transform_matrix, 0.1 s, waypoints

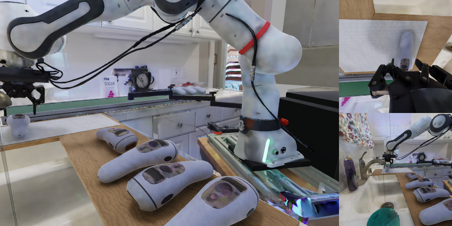R 795 -156 81, 18 -18 -97, 88 46 8, 76. Camera 400 591 237, -16 -96 -22, -99 17 0
matrix: -0.434 0.882 0.184 0.795 0.866 0.464 -0.185 -0.156 -0.248 0.079 -0.965 0.081; gripper: 0.076

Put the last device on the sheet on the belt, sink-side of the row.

matrix: -0.427 0.884 0.191 0.806 0.868 0.460 -0.189 -0.161 -0.255 0.085 -0.963 0.041
